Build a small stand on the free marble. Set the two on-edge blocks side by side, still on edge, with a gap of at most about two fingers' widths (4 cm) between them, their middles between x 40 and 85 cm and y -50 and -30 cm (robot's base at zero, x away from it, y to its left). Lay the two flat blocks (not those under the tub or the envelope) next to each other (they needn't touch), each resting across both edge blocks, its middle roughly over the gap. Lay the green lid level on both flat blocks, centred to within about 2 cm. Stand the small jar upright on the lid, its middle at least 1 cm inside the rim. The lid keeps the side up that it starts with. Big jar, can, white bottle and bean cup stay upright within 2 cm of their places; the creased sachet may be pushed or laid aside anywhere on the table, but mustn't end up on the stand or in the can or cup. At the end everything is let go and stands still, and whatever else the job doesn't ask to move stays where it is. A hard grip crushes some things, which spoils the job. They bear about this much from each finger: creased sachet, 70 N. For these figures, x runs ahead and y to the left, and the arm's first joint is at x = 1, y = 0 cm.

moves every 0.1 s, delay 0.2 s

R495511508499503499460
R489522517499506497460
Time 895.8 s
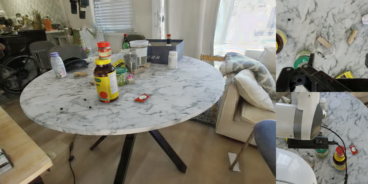C527 R444497409477597511442477578088e367399332

R488526520499507497460
R484531524498509496468
R483533526498510496477
R483535528498512496487
R482536529498512495500
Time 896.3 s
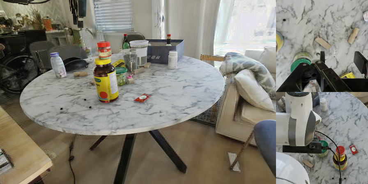C527 R440504414480597510445480581051e367399334

R482537529498512495500
R482537528497512495500
R483537528497513496500
R484537528497512496500
R485537527497512495500
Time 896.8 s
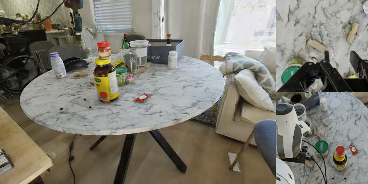C527 R433518424486599509455485588043e369400339

R486538527496512495500
R486538527496512495500
R486538528496512495500
R486538528496511495500
R486536528496511495500
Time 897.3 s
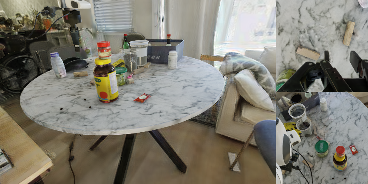C527 R426532434491599507468490594043e372402349

R489533528496510495500
R493526525497509496500
R496521523497507497500
R498517520498506497500
R499514518498506497500
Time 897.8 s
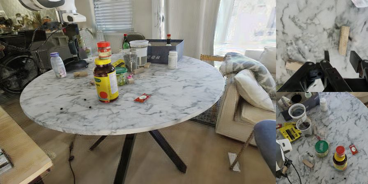C527 R419544441496600503478496598043e376405359

R499512516499505497500
R500510514499504498500
R500509513499504498500
R501508512499503498500
R501508512499503497500
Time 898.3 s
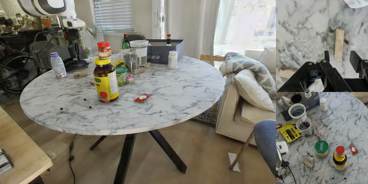C527 R417549445497600501483499599043e377408365

R501508512499503497500
R502505510500503497500
R503503508500502498500
R505501506
R505500506
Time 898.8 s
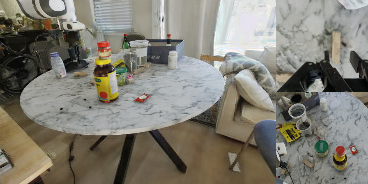C527 R416552447498600500486500599043e378410367

R505500505
R505500505
R504500504
R503500503
R501501502
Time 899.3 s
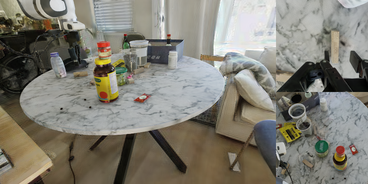C527 R416552448499600500486500599043e378410368

hold
hold
hold
hold
hold
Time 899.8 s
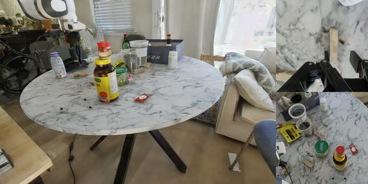C527 R417552449500600500487500599043e378411369

R501510500500498500500
R502519501500496500500
R502520501500496500500
R501523500500496500500
R501521500500496500500
R501518501500496501500
R501515501500496501500
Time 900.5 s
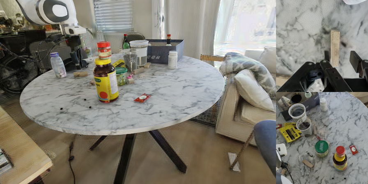C527 R417558449500600500486500599043e380413372

R501511501500496501500
R501509500500496501500
R500508499500496501500
R500508498501497500500
R499509497501497500500
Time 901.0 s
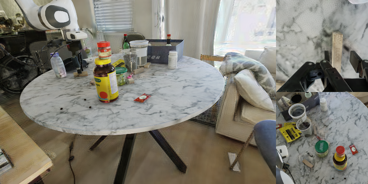C527 R417563449500600499485501599043e381415375

R499508496501497500500
R499505495500497501500
R499502495500497501500
R499500496500497501500
R499500496
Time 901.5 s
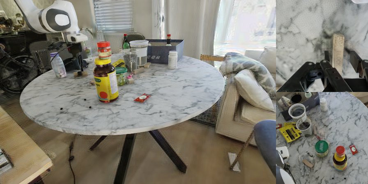C527 R417566449500600500484500599043e382417377

R499500496
R499500496
R499499497
R500499497
R500499498
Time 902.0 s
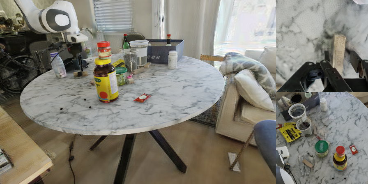C527 R417566449500600499482501598043e382417377

R499498499
R498498500
R498498501
R498498501
R498498501
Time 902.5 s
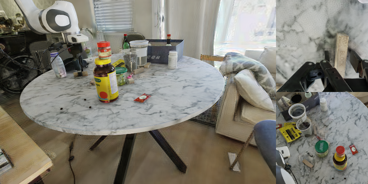C527 R417566448500600499482501598043e382417376

R498498500500500500460
R498498500500500500460
R499498500500500500460
R499499499500500500470
R500500499500500500480
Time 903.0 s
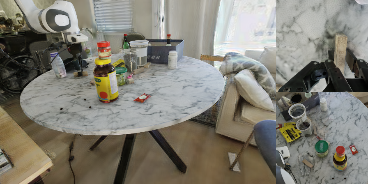C527 R417566448500600500482500598026e382416376

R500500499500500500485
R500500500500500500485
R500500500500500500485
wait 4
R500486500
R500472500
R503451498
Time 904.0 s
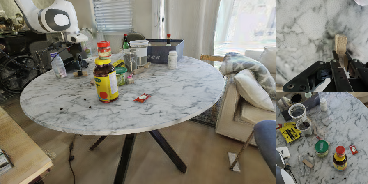C527 R417566448500600500482500598015e382416375

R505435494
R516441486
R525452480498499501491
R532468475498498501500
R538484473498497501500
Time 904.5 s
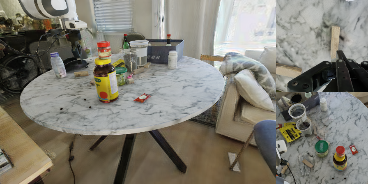C527 R420549449501600502482499598000e378410367

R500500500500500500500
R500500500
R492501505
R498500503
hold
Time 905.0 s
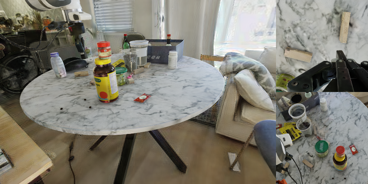C527 R427543444501600502480498598000e378407361

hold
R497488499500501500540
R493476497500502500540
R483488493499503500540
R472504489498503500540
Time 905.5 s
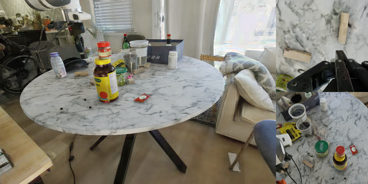C527 R427542444501600502479498598007e377407361

R470516488497504501540
R476528500497504500531
R485534514498504500521
R493534522499504499513
R498539526499503499500
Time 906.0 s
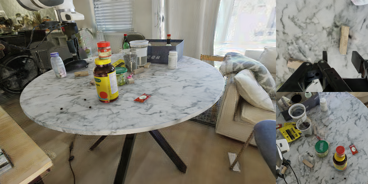C527 R419543442500600501481499598053e375406359

R503539528498503499500
R505532525
R506529520
R506526515
R505524512
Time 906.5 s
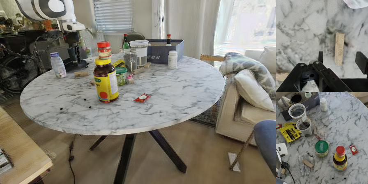C527 R416553447499600501484499599062e378410368

R504523510
R504521508
R503520507
R503518507
R503517507
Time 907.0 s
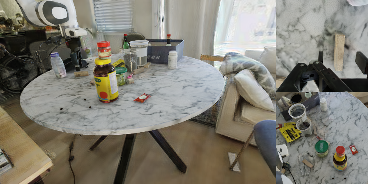C527 R417559448499600500484500599062e380413372

R503517507
R503518508
R503515508
R503512508
R503510508
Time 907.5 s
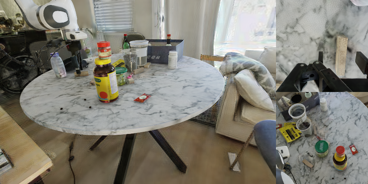C527 R417563447499600500484500599062e381415374

R503508508
R503508508
R504507507
R504506505
R504504502
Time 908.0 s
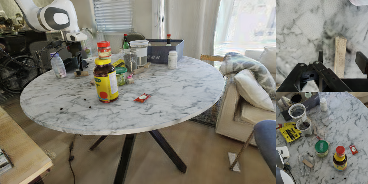C527 R416565449499600500485500599062e381416376

R503501500
R502499499
R500498499
R499498499
R499498498
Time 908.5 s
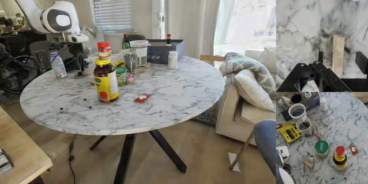C527 R418566450500600499485501599062e382417378

R499498498
R499498498
R499498498
R499498498
R499498498
R499498498500500500460
R499498498500500500460
R499498498500500500460
R499498498500500500460
R499499498500500500461
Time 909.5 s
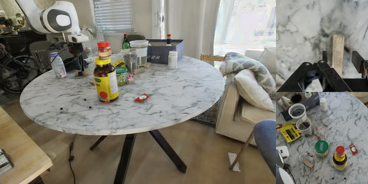C527 R418566450501600500485501599044e382417377

R499499498500500500470
R499500499500500500480
R500500499500500500485
R500500500500500500485
R500500500500500500485
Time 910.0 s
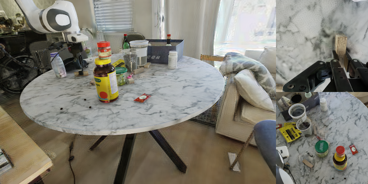C527 R417566449501600499485501599015e382416377

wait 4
R500486501
R500472501
R503451498
R505435494
R515441486499499501490
R525453479499498501490
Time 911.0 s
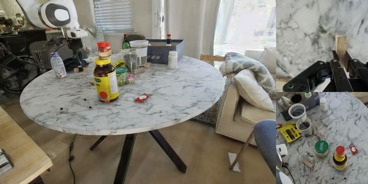C527 R418559451501600501485500599015e380414373

R531468474499496502490
R537484472498495502490
R539494473498495502490
R540499474499495503490
R528501482499495503490
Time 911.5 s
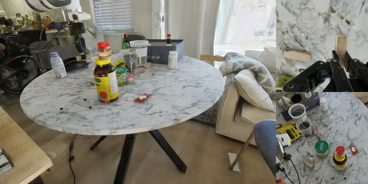C527 R429543444503600501485499599015e378407363

R528501484499495503490
R530501485499495503490
R536501483499495503490
R530502488500496504490
R533502489500496504490
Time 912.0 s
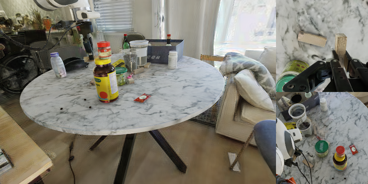C527 R442542436503600500482501598015e381407361

R535503489500495504490
R540504487500495504490
R532506492500496504490
R534507492500496504490
R536507491499496504490
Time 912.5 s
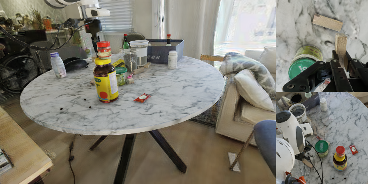C527 R454541428504600500479501598015e384408359

R542506489500495504490
R534506493500496504490
R536506492500496504490
R537507491500495504490
R542507489500495504490
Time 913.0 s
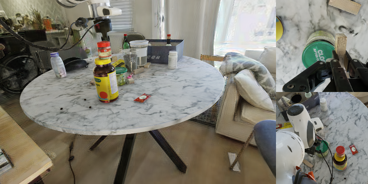C527 R467541422504600500477501597015e388410359

R534507492501496504490
R536507492501496504490
R538507491501495504490
R543507488501495504490
R535507493501496504490
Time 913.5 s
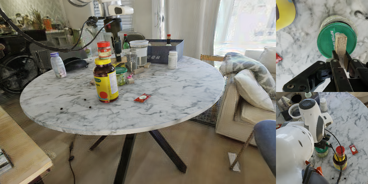C527 R479541415504600499475502597015e393412360

R537508492501496504490
R539508492501495504490
R544508489501495504490
R535508493501496504490
R537509492501496504490
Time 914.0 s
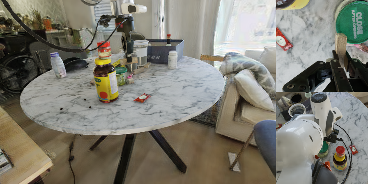C527 R493540408504600499472502596015e399415360

R539509491502495504490
R545508489502495504490
R536509493502495504490
R538511492502495504490
R540513492502495504490
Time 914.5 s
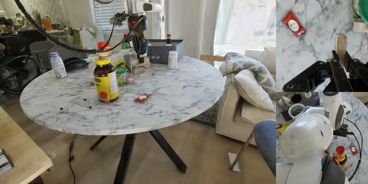C527 R506540401504600498470503595015e406420360

R545513489502495504490
R536513493502496504490
R532525495503496504490
R528536498503496503490
R527544499503495503490
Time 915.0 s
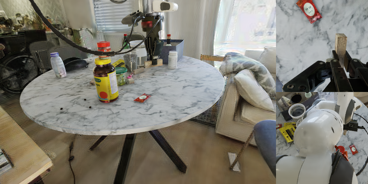C527 R517541395503600497468503595015e412426360

R522547502503496503490
R519545505503496502490
R515540508504497502490
R512534510504497501490
R510527510505497501490
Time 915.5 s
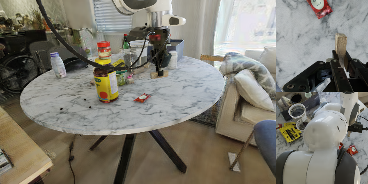C527 R522553392501600496466504594015e419433362

R509523510505497501490
R509520509505498501490
R508520509505498501490
R508520509505498501490
R508521508505498501490
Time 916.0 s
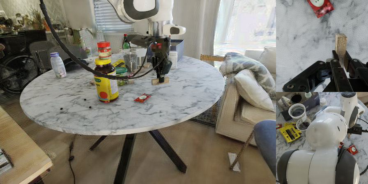C527 R522559392501600496465504594015e421438363

R508521508505498501490
R508518508505498501490
R507515508505498501490
R507513509505498501490
R507511509505498501490
